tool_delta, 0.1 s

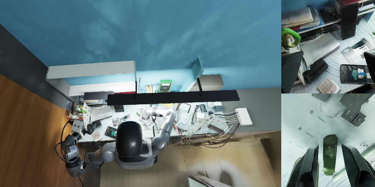R 15 1032 251, -8 99 8, -73 0 -69, 31. L -323 788 166, 25 58 77, 95 -1 -30, 82. Camera 1046, 0 91 42, 100 1 0

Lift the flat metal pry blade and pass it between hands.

R501501504500500500500 L500500500
